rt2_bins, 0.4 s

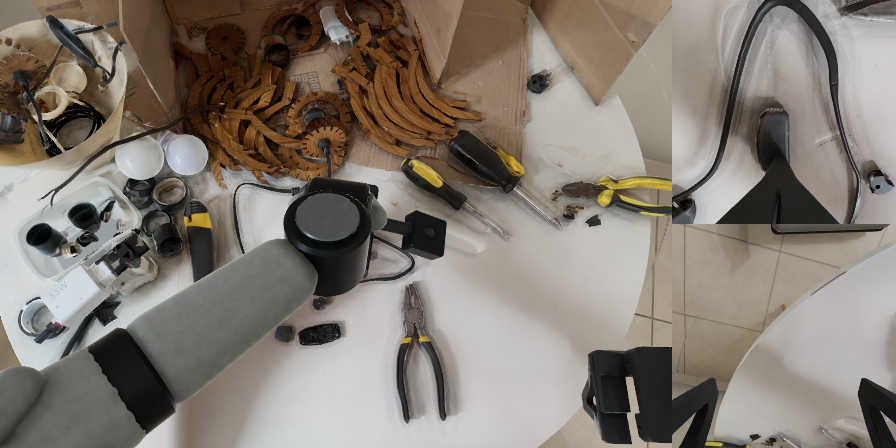R 310 -185 135, 0 0 -100, 2 100 0, 89. L 493 77 18, 2 -1 -100, -99 16 -2, 0. Camera 280 79 603, 39 1 -92, 1 -100 -1

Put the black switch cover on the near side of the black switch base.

0 128 128 128 128 128 128 3 128 126 146 128 127 126 150
